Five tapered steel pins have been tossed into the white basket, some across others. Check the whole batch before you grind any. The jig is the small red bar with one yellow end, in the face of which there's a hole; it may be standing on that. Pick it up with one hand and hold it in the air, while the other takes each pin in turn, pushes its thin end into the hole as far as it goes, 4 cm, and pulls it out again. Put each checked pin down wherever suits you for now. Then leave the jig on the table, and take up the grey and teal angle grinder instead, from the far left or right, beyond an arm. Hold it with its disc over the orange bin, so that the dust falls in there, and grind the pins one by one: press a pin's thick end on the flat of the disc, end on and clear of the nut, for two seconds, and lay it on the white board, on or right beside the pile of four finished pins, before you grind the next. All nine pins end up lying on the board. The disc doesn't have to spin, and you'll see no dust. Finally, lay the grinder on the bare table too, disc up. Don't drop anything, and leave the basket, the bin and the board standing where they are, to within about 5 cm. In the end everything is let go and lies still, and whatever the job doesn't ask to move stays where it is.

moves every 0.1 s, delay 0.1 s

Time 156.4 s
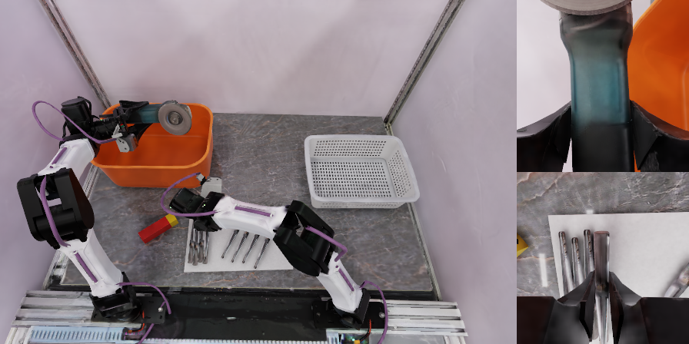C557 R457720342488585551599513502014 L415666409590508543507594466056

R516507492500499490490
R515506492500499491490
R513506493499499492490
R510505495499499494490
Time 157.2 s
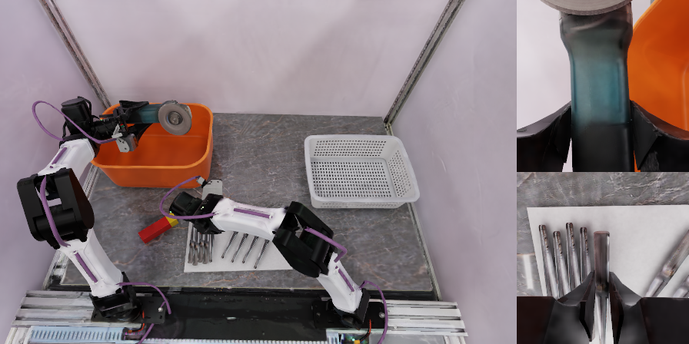C557 R461721340495586551600504503014 L415666409590508543507594466056

hold
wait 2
R501505502500501500490
R503509504499503500490
R503513504499503499490
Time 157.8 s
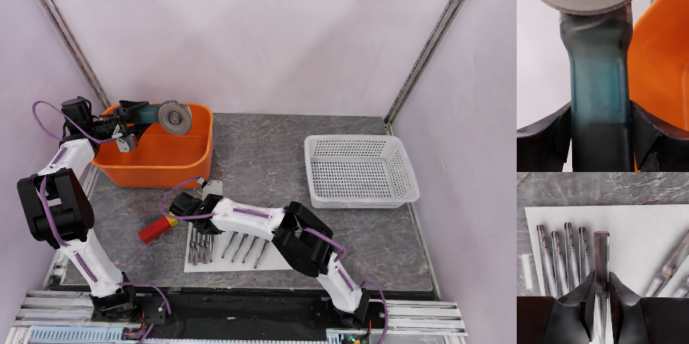C557 R462722340496586551600504503014 L415666409590508543507594466056

R503515504499503499490
R502513504
R501510505499502500490
R500506505
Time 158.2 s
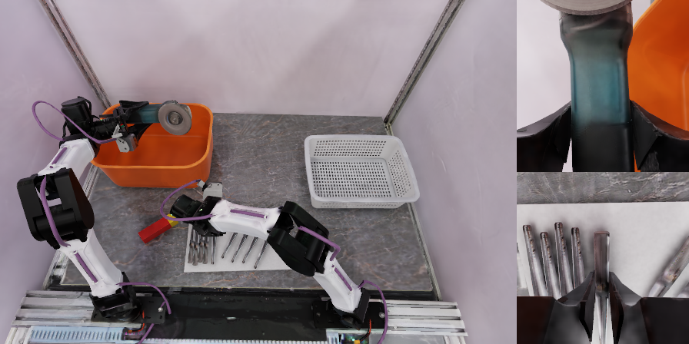C557 R463726340498587549600500503014 L415666409590508543507594466056

R499503505
R498502504
R499502504
R499502505500502502514
R498502504500502501508
R498502504500502501507
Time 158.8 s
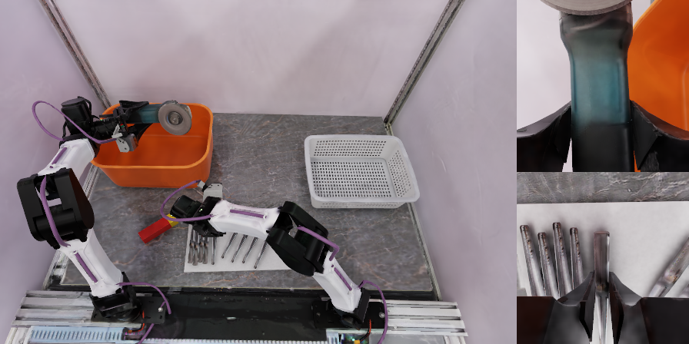C557 R462726340498587549600500503018 L415666409590508543507594467056

R500502503
R500502502
R500502502
R500502501
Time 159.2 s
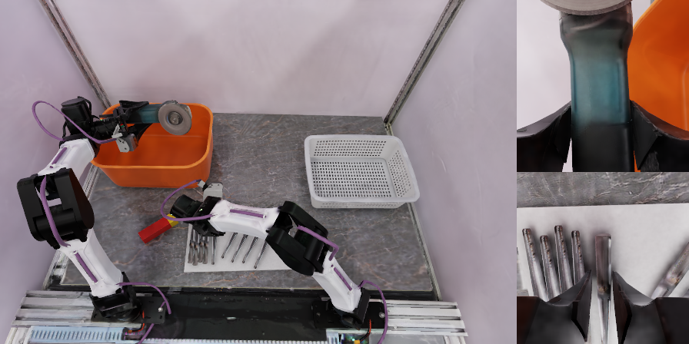C557 R462726340498587550600501502021 L415666409590508543507594467056

R501492501501501502500
R502483500501500503500
R515469501503510506500
R528454502504520509500
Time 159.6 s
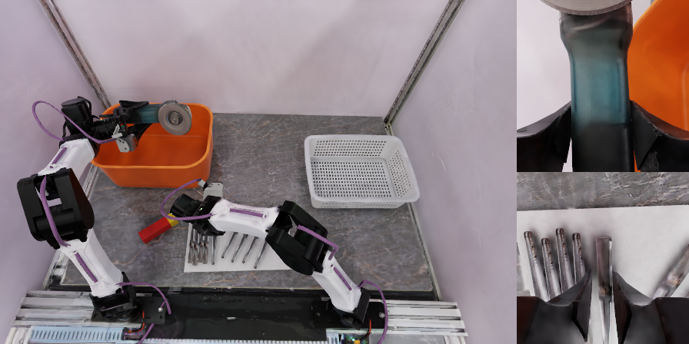C557 R462726341498587550600502500021 L415666409590508543507594467056

R545448502505528511507
R555445502505533512507
R552462499504528508508
R544482496501521504500
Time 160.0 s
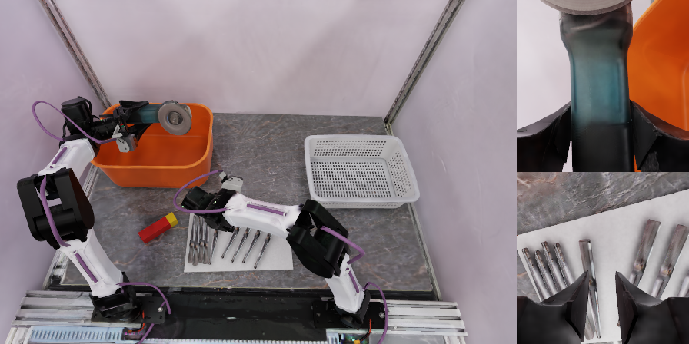C557 R472716343502585552596512475028 L415666409590508543507594467056

R529501493499512499500
R519511491498506495500
R512505492499502496500
R509502494499501496500
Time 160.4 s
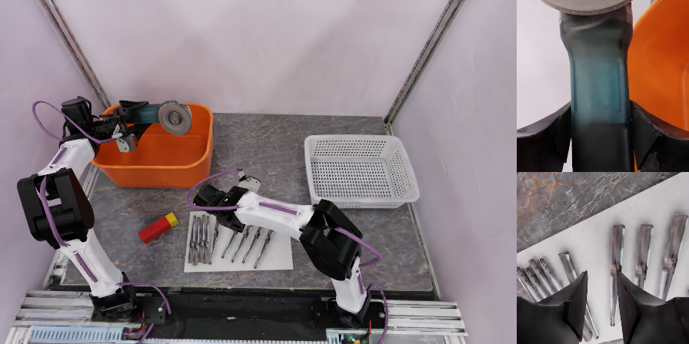C557 R479715343508585551591515462030 L415666409590508543507594467056

R509501493499500496500
R509500493499499496500
R509499494500499496500
R508498494500499496500
